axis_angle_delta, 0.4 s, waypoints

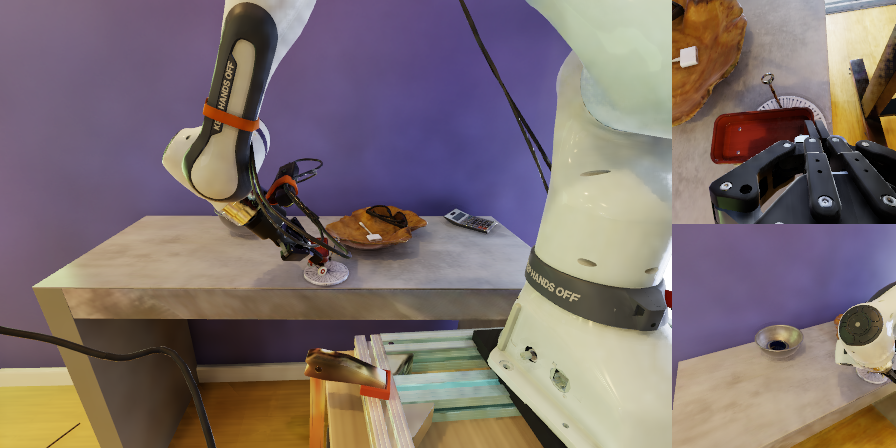R 323 301 64, 11 -69 -71, -98 4 -19, 4. Camera -288 311 387, 92 -8 -37, -9 -100 0

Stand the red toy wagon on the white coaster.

position: -0.2 -1.8 -0.4; rotation: 0.95 0.03 -0.30 1.7; gripper: 0.0
